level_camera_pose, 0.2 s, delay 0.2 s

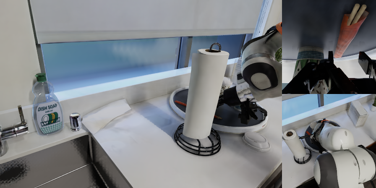R 299 362 717, -59 60 54, -68 -1 -73, 46. Camera 416, 2 41 91, 100 -5 0
R575591429441560554432499427046

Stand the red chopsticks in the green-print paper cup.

R575595431441560553433499426046
